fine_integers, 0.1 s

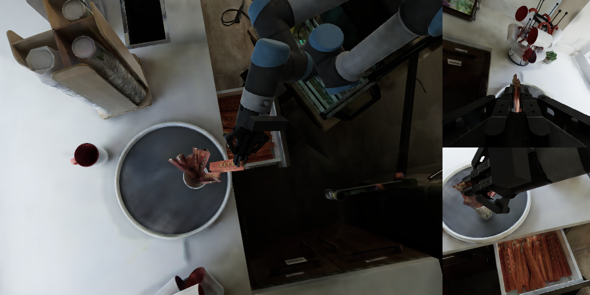R 551 178 371, 62 52 -58, 78 -46 42, 7. Camera 620 182 1095, -6 -8 -99, -81 59 0
55145,17809,37074,-22251,-15904,-13959,748

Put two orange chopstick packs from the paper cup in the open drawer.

53023,16727,29600,-25438,-16814,-10784,0
